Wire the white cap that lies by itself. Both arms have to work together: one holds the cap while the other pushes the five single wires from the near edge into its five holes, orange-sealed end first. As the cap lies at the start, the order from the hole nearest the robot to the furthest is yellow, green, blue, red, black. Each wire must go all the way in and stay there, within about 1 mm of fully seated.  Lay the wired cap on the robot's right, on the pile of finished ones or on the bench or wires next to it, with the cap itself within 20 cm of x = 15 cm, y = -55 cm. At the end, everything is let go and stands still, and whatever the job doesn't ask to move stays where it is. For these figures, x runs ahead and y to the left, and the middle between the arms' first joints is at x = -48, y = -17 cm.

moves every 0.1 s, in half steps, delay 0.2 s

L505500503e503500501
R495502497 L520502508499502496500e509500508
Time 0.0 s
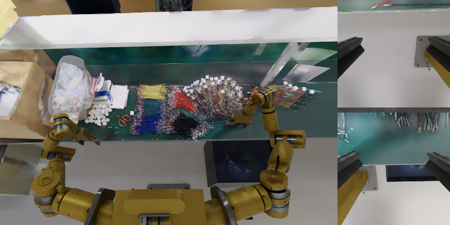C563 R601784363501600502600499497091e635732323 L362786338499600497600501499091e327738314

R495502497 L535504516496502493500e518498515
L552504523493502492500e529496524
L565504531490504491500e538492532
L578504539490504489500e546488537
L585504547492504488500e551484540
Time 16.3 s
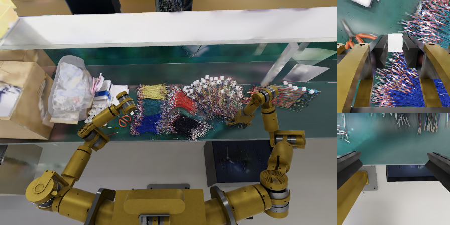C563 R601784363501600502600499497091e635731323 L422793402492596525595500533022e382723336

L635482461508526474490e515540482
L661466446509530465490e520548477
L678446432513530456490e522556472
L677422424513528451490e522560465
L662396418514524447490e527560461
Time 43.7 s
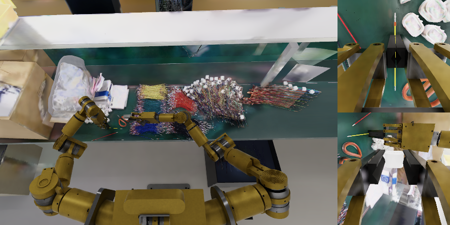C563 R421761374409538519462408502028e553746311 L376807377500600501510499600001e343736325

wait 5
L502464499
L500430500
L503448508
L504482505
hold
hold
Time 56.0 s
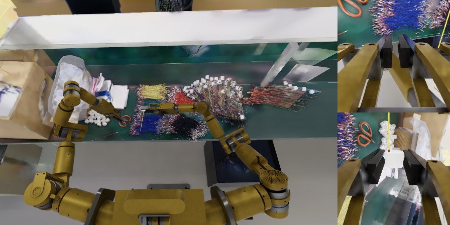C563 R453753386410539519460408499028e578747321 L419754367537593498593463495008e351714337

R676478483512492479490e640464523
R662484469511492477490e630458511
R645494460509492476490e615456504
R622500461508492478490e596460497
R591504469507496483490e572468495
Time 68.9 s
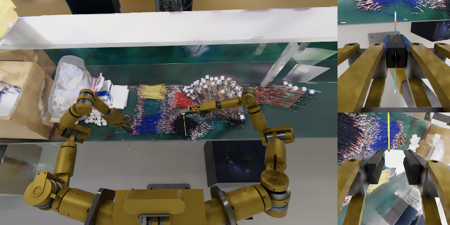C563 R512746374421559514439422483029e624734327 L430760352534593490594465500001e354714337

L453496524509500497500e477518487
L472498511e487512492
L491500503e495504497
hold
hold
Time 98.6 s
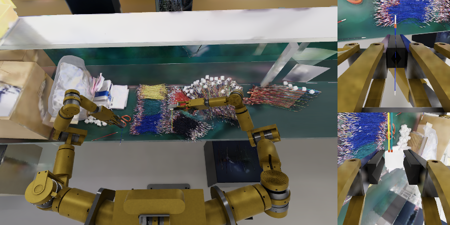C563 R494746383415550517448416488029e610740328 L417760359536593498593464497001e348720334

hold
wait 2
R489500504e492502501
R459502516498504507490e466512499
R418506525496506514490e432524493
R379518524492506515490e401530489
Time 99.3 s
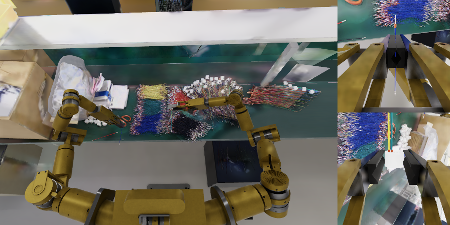C563 R493746384415549518448415489029e607741327 L417759359537593498593463496000e347720334

R349526515489508516490e375528481
R328532497489506516490e363526470
R318540472489502512490e358516459
R316540450490500508490e360506452
R325532430492498507490e372498446
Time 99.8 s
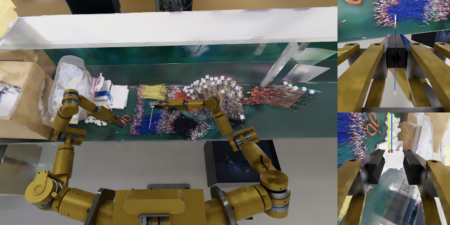C563 R459753391411540522459409498028e582747323 L417759359537593498593463496000e347720334

R347524421494496506490e394494447
R383516427495496504490e420492455
R428506448e453492472
R470500474e481496487
R493500492
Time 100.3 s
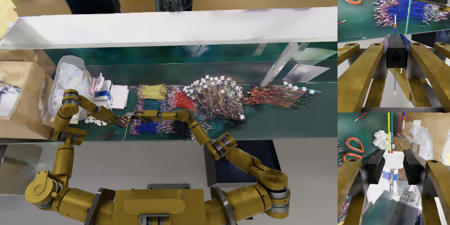C563 R423761376409537519462407502028e555747312 L417759359537593498593463496000e347720334

hold
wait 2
L504502501
L507504502
L509506501
L508504499
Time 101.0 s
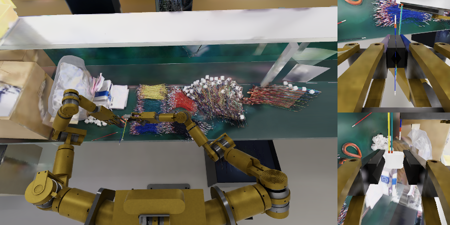C563 R421761374409537519462407502028e553746311 L417759359537593498593463496000e347720334

L506504500
L505504503
L504502501
L504502501
L503502503
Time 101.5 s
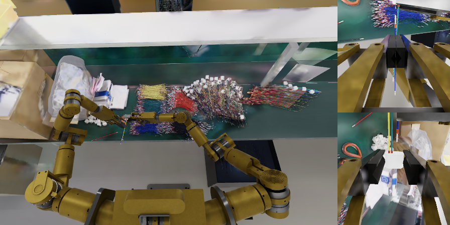C563 R421761374409537519462407502028e553746311 L419760359537593498593463496000e348720334

hold
L499500504
L499500504
L501500504
L501500504
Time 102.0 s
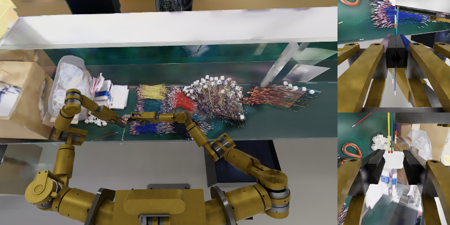C563 R421761374409537519462407502028e553746311 L419760360537593497593463496000e348720334

L500500506
L500500506
L499500504
hold
hold
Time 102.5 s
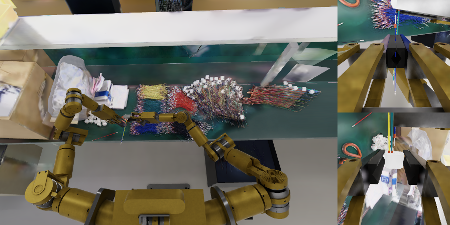C563 R421761374409537519462407502028e553746311 L419761361537593497593463496000e349720334

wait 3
L503498501
L504498501
L506498500
L506498500
L504498501
L504498501
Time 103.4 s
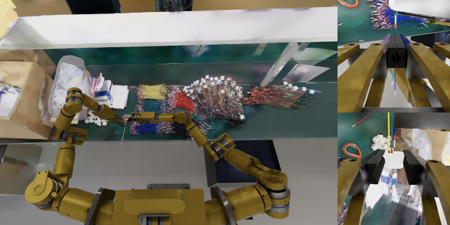C563 R421761374409537519462407502028e553746311 L420761361537593497593463496000e349720335

hold
L501500504
L501500504
L501500504
L499500504
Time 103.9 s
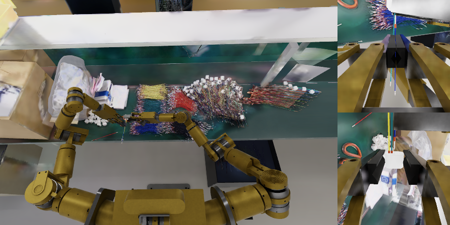C563 R421761374409537519462407502028e553746311 L421760362537593497593463496001e350719335

L499500504
L500500506
hold
hold
hold
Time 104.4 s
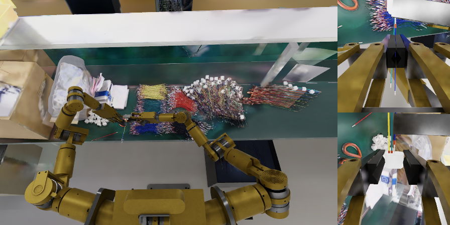C563 R421761374409537519462407502028e553746311 L421760363537593497593463496000e350719335

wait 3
L501498502
L501498504
L501500504
L499500504
L500500506
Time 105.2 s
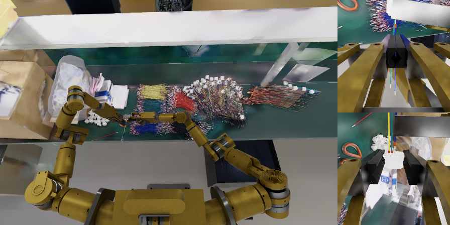C563 R421761374409537519462407502028e553746311 L421760363537593497593463496001e350719335

L500500506
L501500504
L501500504
L500500506
L500500506
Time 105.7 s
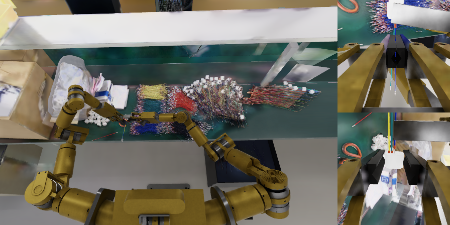C563 R421761374409537519462407502028e553746311 L421760365537593497593463496001e351718335

L499500504
L501498504
L501498504
L500500506
L500500506
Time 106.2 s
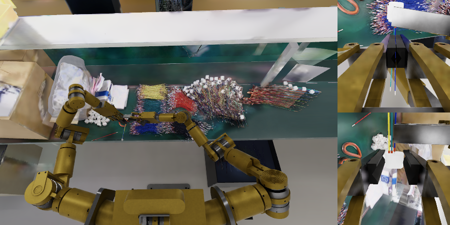C563 R421761374409537519462407502028e553746311 L421760366537593497593463496001e351718336

L501500504
L501500504
L500500506
L500500506
L501500504
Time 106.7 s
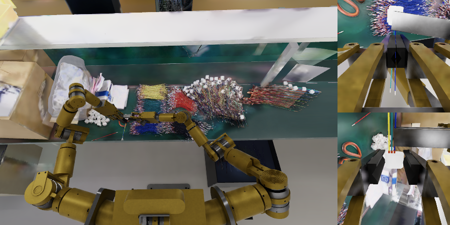C563 R421761375409537519462407502028e553746311 L421760367537593497593463496001e351717336

L501498502
hold
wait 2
L501500502500500500510
L501500502500500500510
L500500500500500500508
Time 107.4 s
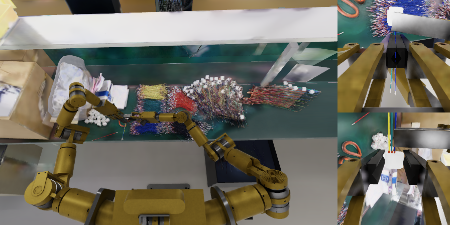C563 R421761375409537520462407502028e553746311 L421760368537593497593463496001e352717336

hold
hold
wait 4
L485468492
L472436486
L482426496
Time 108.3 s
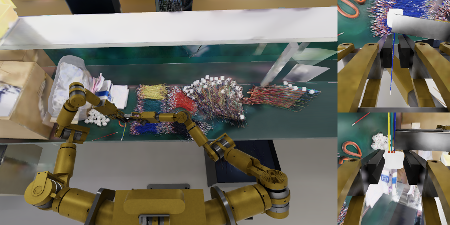C563 R421761375409537519462407502028e553746311 L421759368537593497593463496008e352716336

L496432501
L503436501
L503436503
L501462504
L503486501
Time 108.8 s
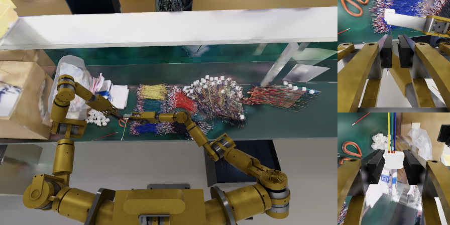C563 R421761375409537519462407502028e553746311 L418743367537593497593463497008e352706338

hold
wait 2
L496504501501496502500e500504500
L489516506497484503500e502512499
L480530511492472507500e506524498
L470542512489462510500e508532499
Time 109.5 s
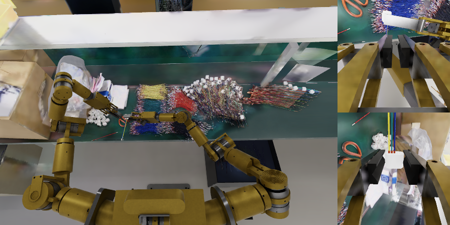C563 R421761375409537519462407502028e553746311 L418740367537593499593463499008e354703339

L466550511487454511500e509540497
L462556513487446511500e511548494
L461558509485444511500e510550492
L460558505486444509500e509548490
L461552503488448508500e508546491
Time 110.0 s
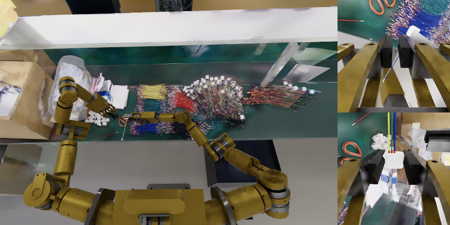C563 R421761375409537519462407502028e553746311 L408751371528596502586474543008e356712338

L468546498490456508500e508538491
L476534498492466507500e506530492
L484522497495480504500e504518494
L495508497498492501500e501508497
hold
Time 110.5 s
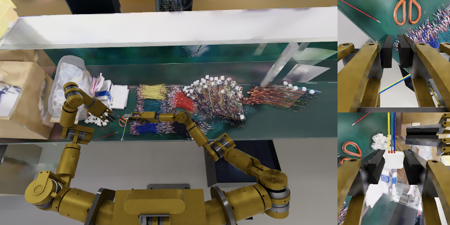C563 R421761375409537519462407502028e553746311 L400762371520598503563485576008e357721336

hold
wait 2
L498506501500496500500e499504498
L487522500497484503500e498518494
L473544496493468504500e497534486
L463564491492456507500e497552478
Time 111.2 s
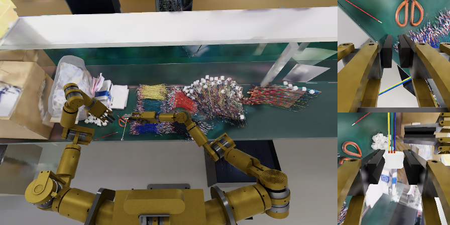C563 R421761375409537519462407502028e553746311 L399764371519598504559486580008e357724335

L454576484491446510500e497562472
L448584477489440510500e495566466
L444586470489438510500e493568460
L442582465491438511500e492566456
L446574463493442511500e492560456
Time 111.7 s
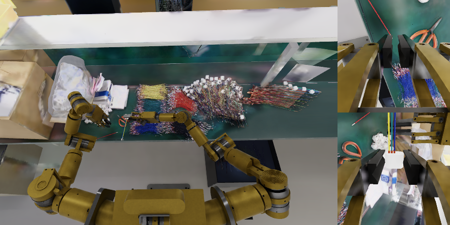C563 R421761375409537519462407502028e553746311 L387781369510599503515495599008e356737329

L450562464493450511500e491550461
L460548469494462508500e494536468
L477528480497478505500e495524479
L492512490498494501500e497510491
hold
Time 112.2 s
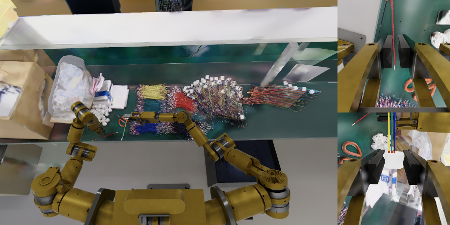C563 R421761375409537519462407502028e553746311 L375796361500600501470499595008e355749320

hold
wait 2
L491518499e489510487
L470548493500498500500e468524467
L462554487e461528460
L473530490e477516476
